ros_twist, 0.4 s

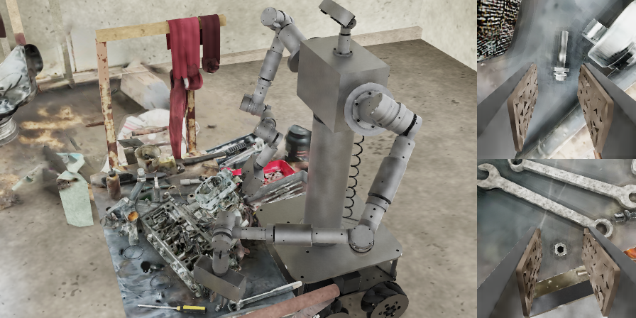R 322 -36 45, 47 -16 -87, -32 -95 0, 29. L 545 418 51, -2 -21 -98, -66 74 -14, 28. Camera 869 1469 1317, -29 -77 -56, -94 35 0

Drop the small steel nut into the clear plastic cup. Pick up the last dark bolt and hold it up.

right_twist: {linear: {x: 0.013, y: -0.006, z: -0.059}, angular: {x: 0.00, y: 0.00, z: -0.11}}
right_gripper: {position: 0.028}
left_twist: {linear: {x: 0.011, y: -0.010, z: -0.047}, angular: {x: 0.12, y: -0.14, z: -0.13}}
left_gripper: {position: 0.027}
